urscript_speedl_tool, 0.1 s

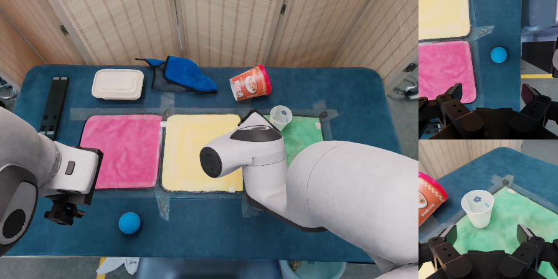R 176 745 359, 56 64 53, 67 3 -74, 85. L -275 563 130, -1 100 1, -9 1 -100, 85. Camera 869, -1 91 41, 100 2 0

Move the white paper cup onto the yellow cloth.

speedl(in_tool([-0.006, -0.016, 0.023, 0.01, 0.07, -0.11]), a=5) # right
rq_move(0) # right
speedl(in_tool([0.000, 0.000, 0.000, 0.00, 0.00, 0.00]), a=5) # left
rq_move(0) # left
